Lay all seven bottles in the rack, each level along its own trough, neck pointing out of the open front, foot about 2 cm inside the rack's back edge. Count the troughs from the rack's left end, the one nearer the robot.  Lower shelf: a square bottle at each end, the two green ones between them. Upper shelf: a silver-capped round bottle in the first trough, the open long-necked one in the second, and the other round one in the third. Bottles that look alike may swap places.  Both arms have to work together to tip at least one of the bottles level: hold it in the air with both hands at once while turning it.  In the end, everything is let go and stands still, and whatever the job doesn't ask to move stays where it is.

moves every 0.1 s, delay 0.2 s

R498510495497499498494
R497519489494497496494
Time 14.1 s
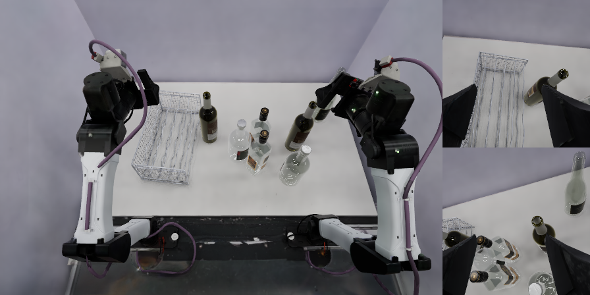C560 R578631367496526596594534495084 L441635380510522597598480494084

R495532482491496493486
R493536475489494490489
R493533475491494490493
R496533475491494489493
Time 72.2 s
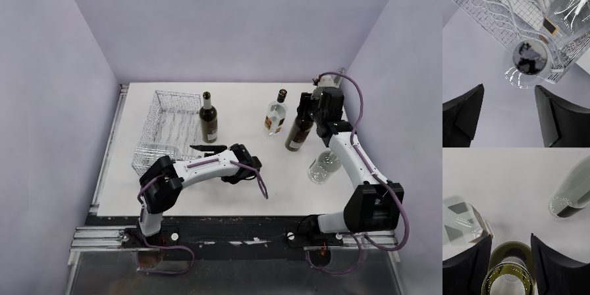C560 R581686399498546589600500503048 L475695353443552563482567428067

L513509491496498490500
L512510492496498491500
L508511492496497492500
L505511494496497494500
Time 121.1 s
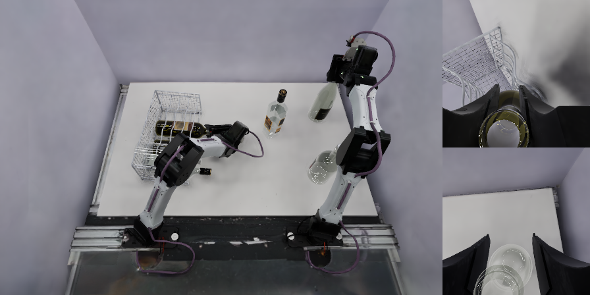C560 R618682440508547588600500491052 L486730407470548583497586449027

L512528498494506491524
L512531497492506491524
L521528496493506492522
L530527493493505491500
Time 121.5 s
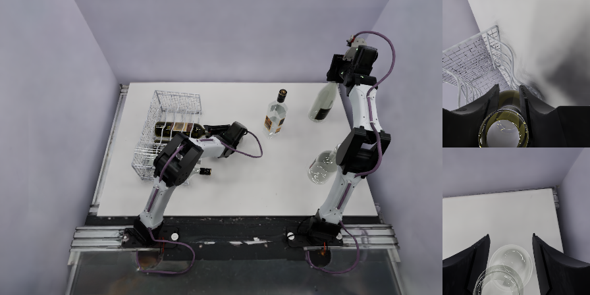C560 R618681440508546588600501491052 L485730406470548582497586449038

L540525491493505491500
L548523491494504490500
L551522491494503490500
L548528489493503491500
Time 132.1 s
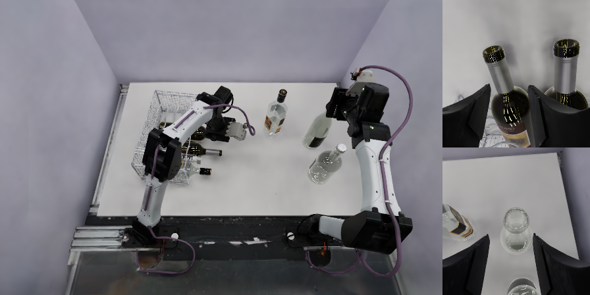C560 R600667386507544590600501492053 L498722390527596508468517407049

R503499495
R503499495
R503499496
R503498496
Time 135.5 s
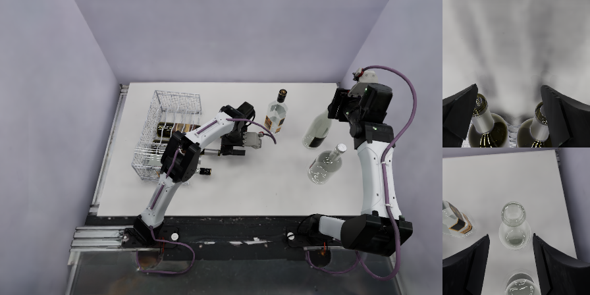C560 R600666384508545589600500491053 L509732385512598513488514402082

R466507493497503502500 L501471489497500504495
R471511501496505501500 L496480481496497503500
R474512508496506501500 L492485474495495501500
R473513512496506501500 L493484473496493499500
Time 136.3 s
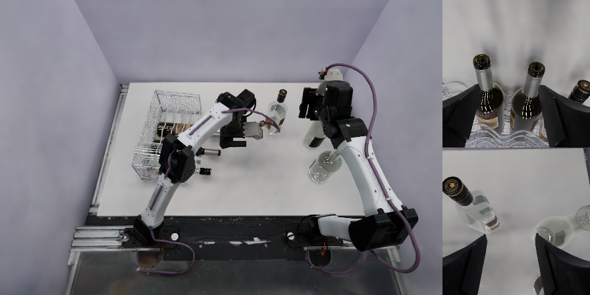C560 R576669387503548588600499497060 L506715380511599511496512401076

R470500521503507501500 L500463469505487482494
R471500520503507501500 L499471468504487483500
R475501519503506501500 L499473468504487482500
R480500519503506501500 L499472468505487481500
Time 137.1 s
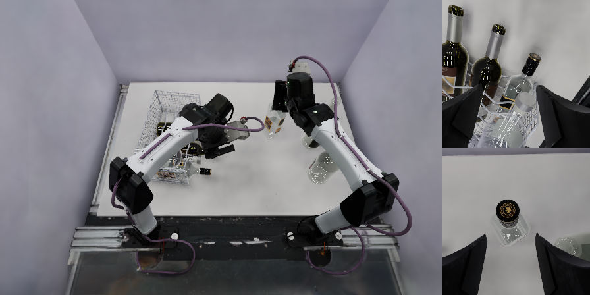C560 R558672398505548588600498495060 L494694359531592523525516404070

R502496502502504501500 L497478469505488481495
R501497501502504501500 L497478469505488480495
R501498501502503501500 L497481472504489482500
R500498501502503501500 L495480472505489481500
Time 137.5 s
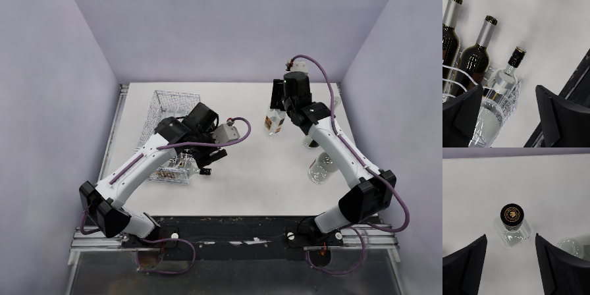C560 R557672399506548588600498494060 L489687349541586532538516409068

L494480472505488480500
L495486475504489483500
L494484478504489483500
L496486484504490485500
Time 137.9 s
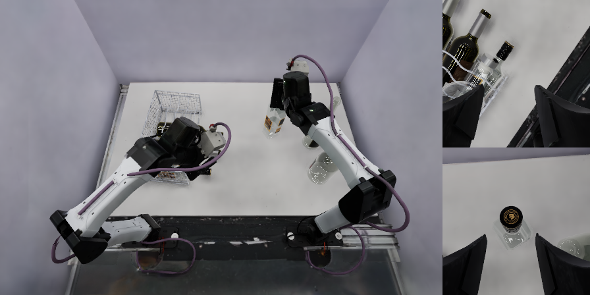C560 R557671399508546588600499491060 L483681338550577540550512414066

L496491487503491486500
R500502500 L498492490503492488500
R500502500 L501493495503494490500
R500502500 L503493498503495492500
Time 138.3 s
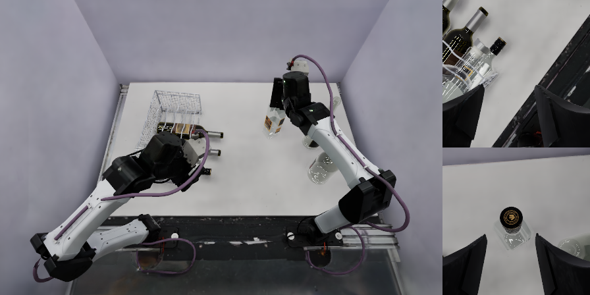C560 R557670399509545589600500491060 L478677330556568547558507419066

R500502499 L504494500502495493500
R500502500 L504496500502495493500
R500502500 L503495499502496493500
R500502500 L502495499503496493500
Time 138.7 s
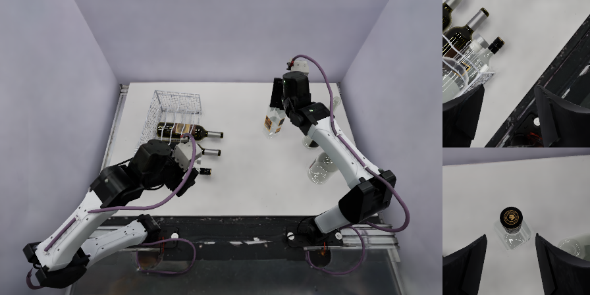C560 R557670399509545589600500491060 L475675327559563550562505422066

R500502499 L503494499503496493500
R500502499 L504495500503497494500
R500502500 L505496502502498495500
L506497505502498496500
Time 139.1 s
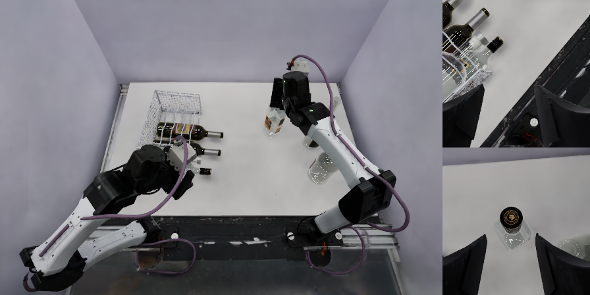C560 R557670399509545589600500491060 L474674325560560553565503424066

L507498505502498497500
R500502499 L508498505502499497500
L507497505502499497500
L507496505502499497500
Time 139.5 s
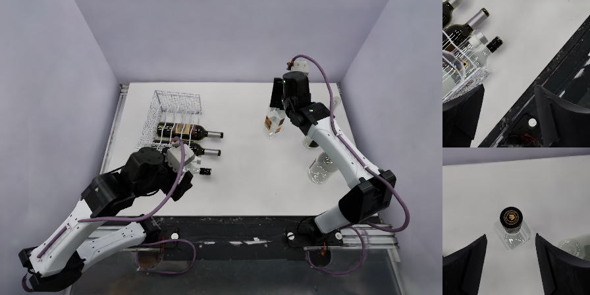C560 R557670399509545589600500491060 L473674325560559554565502424066

R500502500 L506496504502500498500
L504497503
L502499502
hold
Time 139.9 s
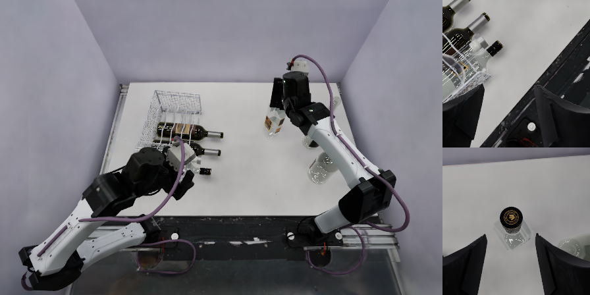C560 R557670399509545589600500491060 L475673325561557555566502425066

hold
hold
hold
hold
hold
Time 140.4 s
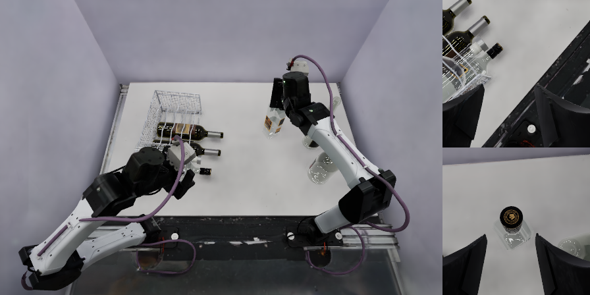C560 R557671399508546589600500491060 L475673326561556555566502425066

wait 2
R501509508499497500500
R502518516499494500500
R501526525500492500500
R502527530501492499500
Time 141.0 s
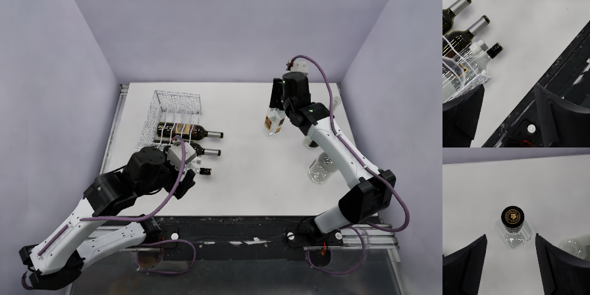C560 R556672400507546588600500492060 L475673326561557555566502425066

R499516525502493500500
R496507524504494501500
R496500522505496501500
R498500521505497501500
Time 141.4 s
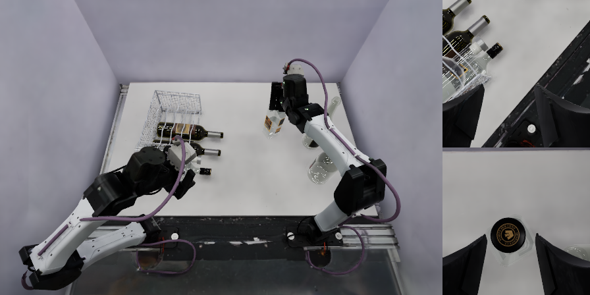C560 R558683406502550587600499498060 L475673326561557555566502425066

R499500518504498500500
R500498516504498500489
R500494515504499501489
R501493515504499501492
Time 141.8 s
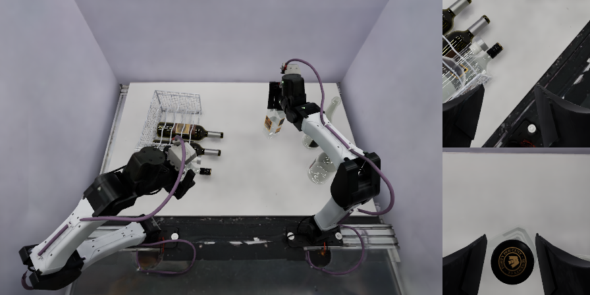C560 R557686411500550587600499501058 L475673326561557555566502425066

R501492515504500501500
R500490515504500501500
R500488515505500501500
R500487513505500501500
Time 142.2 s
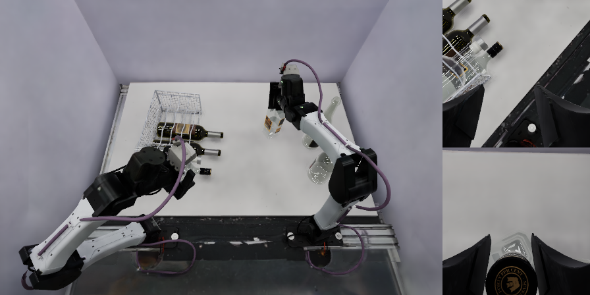C560 R557689413499550587600499502049 L475673326561557555566502425066

R501486511505500501500
R501486509504500501500
R501486508504500501500
R501486508504500500500
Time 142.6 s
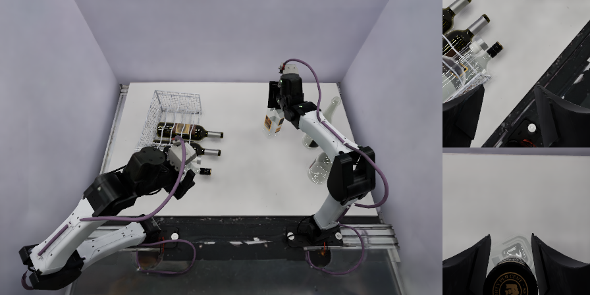C560 R556690415499549587600499502049 L475673326561557555566502425066

R501486508504500500500
R501487507503500500500
R502490505
R501494502
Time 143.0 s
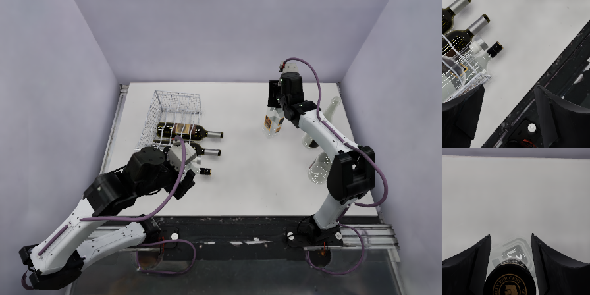C560 R556688416499548588600499502049 L475673326561557555566502425066

hold
hold
hold
R499501499500500500460
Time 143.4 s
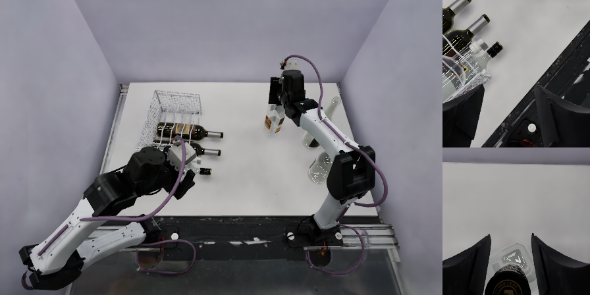C560 R557686417499547588600499502049 L475673326561557555566502425066

R499501499500500500460
R499501499500500500463
R500501499500500500475
R500501499500500500475
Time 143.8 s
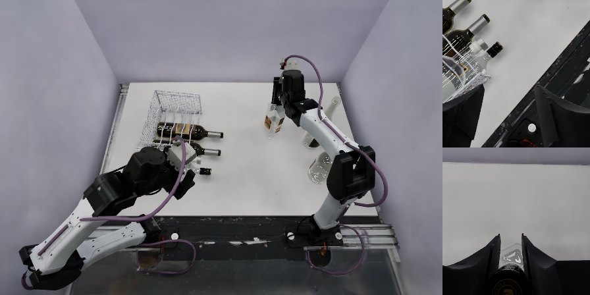C560 R557686417499547588600499502026 L475673326561557555566502425066

R500501499500500500475
R499490502504500501490
R499480504507500502490
R498467505509500504490
R498454505511501506490
R496449505508501512490
R495445504505501517490
R497442507505504524490
R500447509504506528490
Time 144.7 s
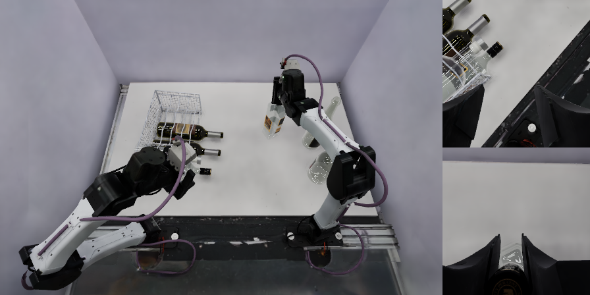C560 R556685416498548588600501502026 L475673326561557555566502425066

R501454508504508531490
R500459508503508532490
R497460507504508533490
R494456509506508534490
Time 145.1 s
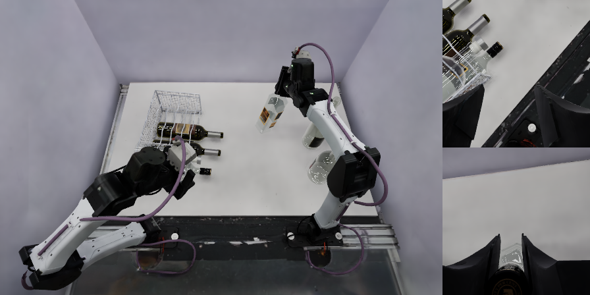C560 R558677418493549587598521496026 L475673326561557555566502425066

R491457511508509534490
R489459513509509535490
R487467515509509536490
R485473517509508537490
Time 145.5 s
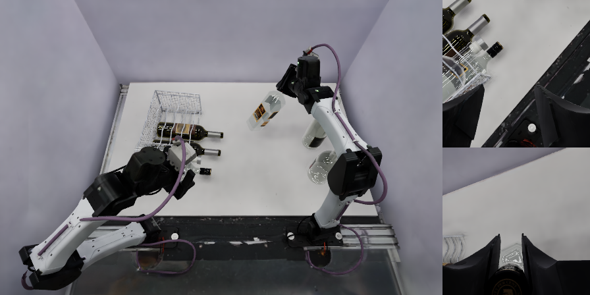C560 R559676419491551585590541485026 L475673326561557555566502425066

R485479517508509537490
R484485517506508537490
R483486516506508538490
R482483516506508539490
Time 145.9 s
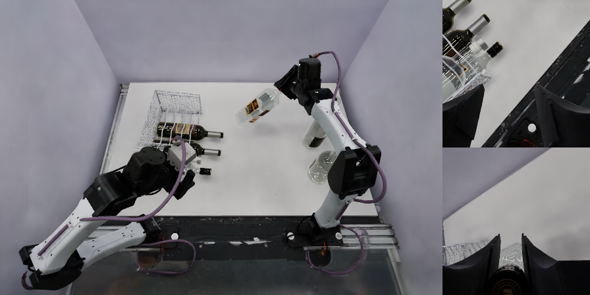C560 R557679421487551585576560476026 L475673326561557555566502425066

R481482516507508539490
R480479517507508539490
R479480515507508540490
R478482514506507540490
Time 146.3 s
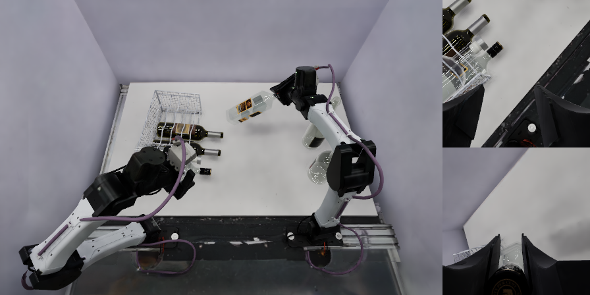C560 R555688422483553583558574465026 L475673326561557555566502425066

R478486511506506541490
R476489510506506541490
R478491508505505538490
R479489507506504534490
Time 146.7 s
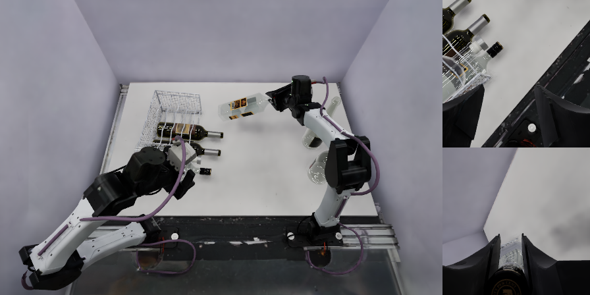C560 R551698423478553582535583456026 L475673326561557555566502425066

R481482507507504530490
R482475508509503527490
R484469509509502525490
R484466509510501522490
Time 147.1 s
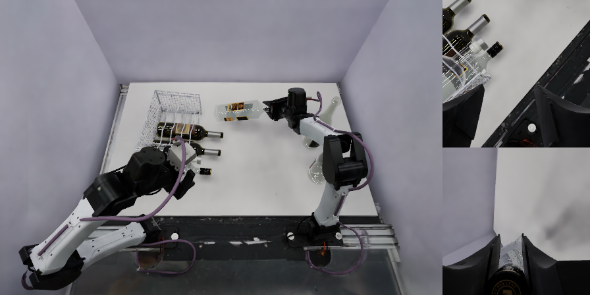C560 R550710421475555579517583447026 L475673326561557555566502425066

R484465508510500521490
R485466508510500519490
R485468507509500518490
R485468508509500517490
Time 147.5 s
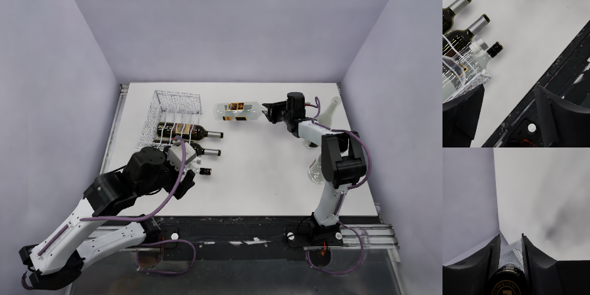C560 R549714421474554580509584446026 L475673326561557555566502425066

R485468507509499517490
R484467507509499517490
R484464508510499516490
R484462508510499515490
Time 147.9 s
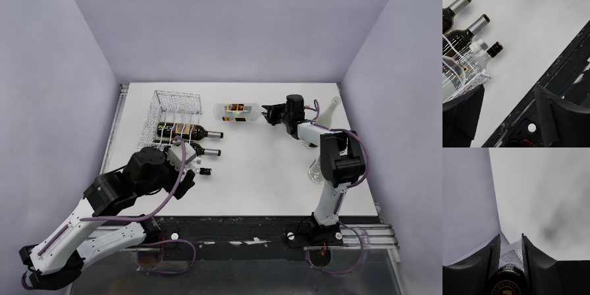C560 R549716421473555579506583444026 L475673326561557555566502425066

R485460509511498515490
R485459509511498515490
R484459508511498514490
R485460508510498514490
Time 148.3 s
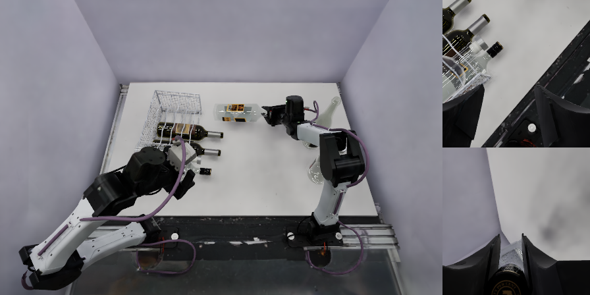C560 R549717421473555579504583444026 L475673326561557555566502425066

R486462508510499513490
R488465507509499511490
R491470506508500509490
R495475505507500506490
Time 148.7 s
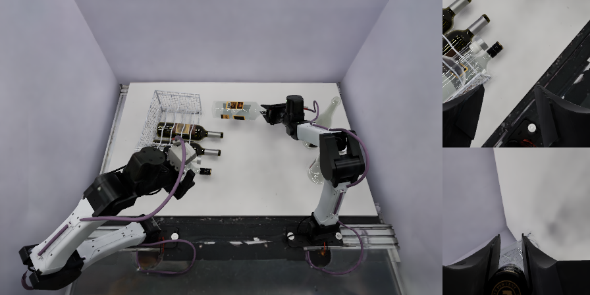C560 R547714421469551580500584446026 L475673326561557555566502425066

R500480505505501503490
R503485504504501501490
R503489502503501499490
R503490502
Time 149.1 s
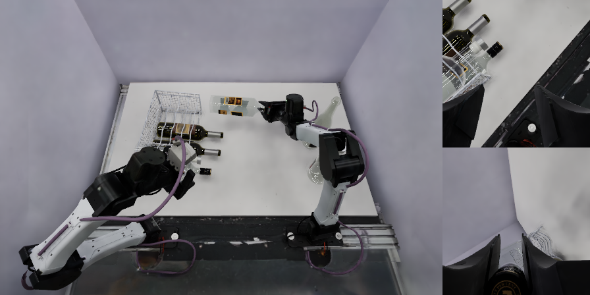C560 R545710422465546582494586450026 L475673326561557555566502425066

R503492502
R503494502
R503498502
R503501502
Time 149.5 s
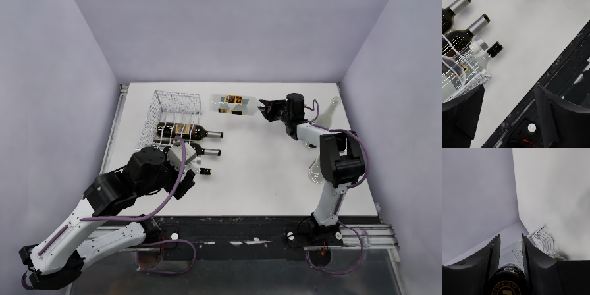C560 R545708422465544583494587451026 L475673326561557555566502425066

R503501502
R503501502
R502501502
R501501502
hold
